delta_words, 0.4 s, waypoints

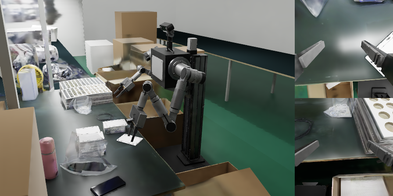R -266 769 2186, -73 63 -25, -33 -1 94, 92. L -97 753 1401, -31 94 -13, -30 3 95, 69. Base. Camera 868, 0 34 94, 100 0 0

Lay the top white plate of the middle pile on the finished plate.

R left 11 up 15 near 4 tipnear 1 tipleft 4 L left 35 down 26 away 46 tipnear 15 cw 11 tipleft 13 close 42 B500500500
